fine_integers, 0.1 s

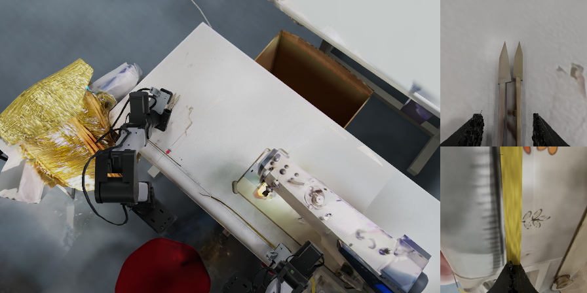R 166 -284 25, 25 -28 -93, 96 0 26, 2. L 278 399 36, 65 16 -74, 25 -97 1, 39. Camera -8 -98 1341, 23 20 -95, 65 -76 0
16575,-28393,2512,19866,19119,-126,157,27848,39892,3598,-28342,-3642,-10983,3866

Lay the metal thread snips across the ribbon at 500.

16568,-28396,2504,19877,19113,-129,0,28445,39981,1808,-28237,-3663,-11075,3942
